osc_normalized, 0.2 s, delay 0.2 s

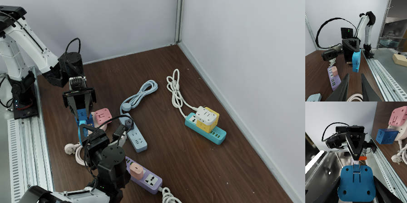R 186 -22 206, -30 95 -1, -3 -2 -100, 65. L 193 51 207, -9 -100 -1, -100 9 3, 29. Camera 185 -572 896, 24 64 -73, 94 -35 0

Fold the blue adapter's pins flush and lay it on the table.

[0.000, 0.000, 0.000, 0.000, 0.000, 0.000, 0.50, -0.009, -0.077, 0.004, 0.000, 0.000, 0.000, 0.40]
